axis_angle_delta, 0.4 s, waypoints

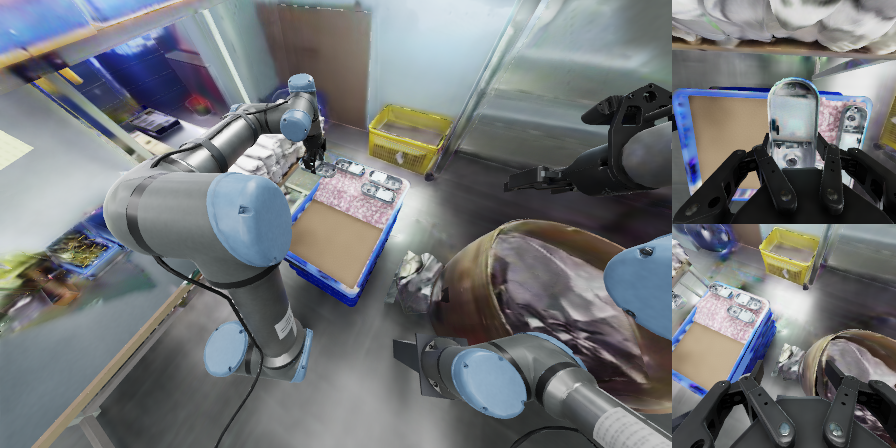R 371 -368 418, 47 0 -88, -1 -100 -1, 87. L 659 173 193, -1 0 -100, 93 -36 -1, 66. Camera 66 -1 761, 49 11 -87, 10 -99 -7

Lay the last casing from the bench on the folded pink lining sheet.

right position: 0.0 0.0 0.0; rotation: -0.06 -0.13 -0.99 0.1; gripper: 8.7
left position: 6.9 -8.9 -13.5; rotation: -0.05 -0.09 -0.99 3.1; gripper: 5.4
